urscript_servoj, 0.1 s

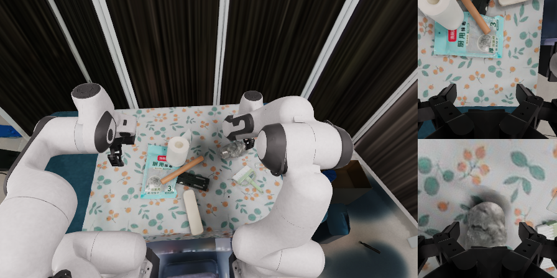R joints -14 20 15 -129 -10 148 24, 540 -231 78, 0 0 -100, -87 -50 0, 85. L joints 1 -41 0 -153 -1 113 44, 335 252 315, 2 -1 -100, -100 -3 -2, 85. Camera -121 -33 1104, 55 -3 -83, -1 -100 3
servoj([-0.2412, 0.3429, 0.2693, -2.2523, -0.1706, 2.5769, 0.4224]) # right
rq_move(1) # right
servoj([0.0102, -0.7141, 0.0043, -2.6724, -0.0110, 1.9750, 0.7676]) # left
rq_move(0) # left

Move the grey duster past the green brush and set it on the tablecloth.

servoj([-0.2099, 0.4557, 0.2349, -2.2182, -0.2122, 2.6479, 0.4598]) # right
rq_move(0) # right
